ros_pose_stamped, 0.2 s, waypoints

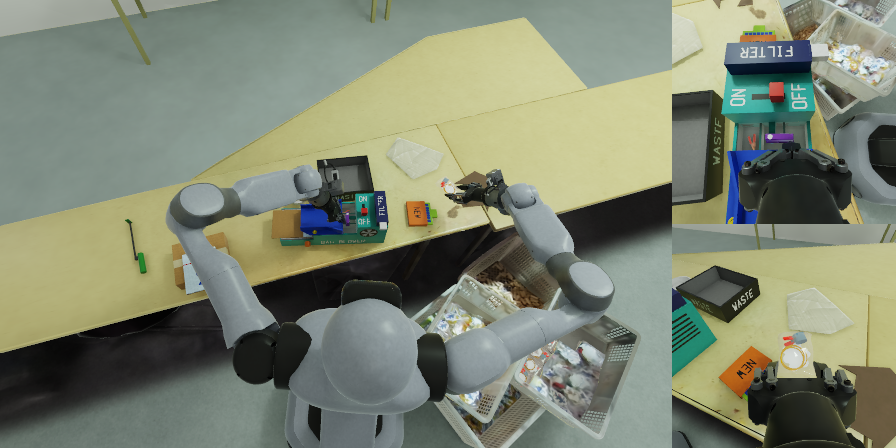R 662 -349 121, 54 44 -71, 63 -78 0, 58. L 509 50 111, 4 -41 -91, -100 -10 0, 0. Camera -95 41 1249, 46 3 -89, 6 -100 0
right_pose: {position: {x: 0.6624, y: -0.3487, z: 0.1207}, orientation: {x: -0.873, y: -0.308, z: -0.356, w: 0.126}}
right_gripper: {position: 0.0576}
left_pose: {position: {x: 0.5092, y: 0.0503, z: 0.1111}, orientation: {x: 0.724, y: -0.657, z: 0.157, w: 0.143}}
left_gripper: {position: 0.0000}

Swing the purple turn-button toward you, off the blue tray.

right_pose: {position: {x: 0.6897, y: -0.4031, z: 0.0955}, orientation: {x: -0.902, y: -0.214, z: -0.364, w: 0.090}}
right_gripper: {position: 0.0170}
left_pose: {position: {x: 0.5044, y: 0.0735, z: 0.1315}, orientation: {x: 0.724, y: -0.656, z: 0.159, w: 0.142}}
